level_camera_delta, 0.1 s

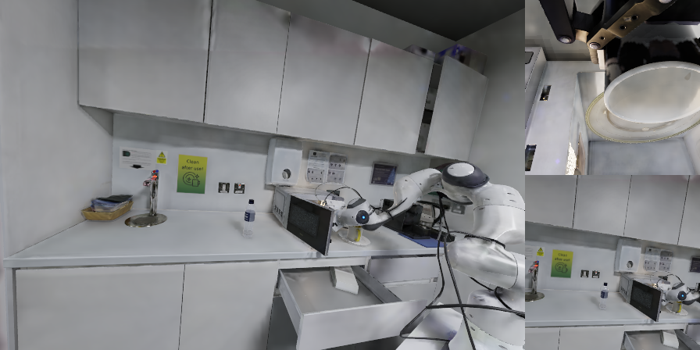R 434 352 1092, -25 37 90, -97 -6 -24, 80. Camera 466, 1 10 100, 99 -11 0

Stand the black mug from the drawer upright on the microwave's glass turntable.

R488494513509500497460
